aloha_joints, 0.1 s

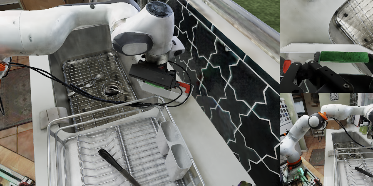R joints -37 49 -23 -51 26 102 -58, 546 -573 324, 15 3 -99, 0 100 3, 85. Camera 11 -739 920, 59 26 -76, 40 -92 0
[-0.652, 0.863, -0.398, -0.893, 0.462, 1.778, -1.004, 0.97]

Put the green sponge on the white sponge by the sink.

[-0.629, 0.834, -0.413, -0.948, 0.447, 1.814, -1.004, 0.60]
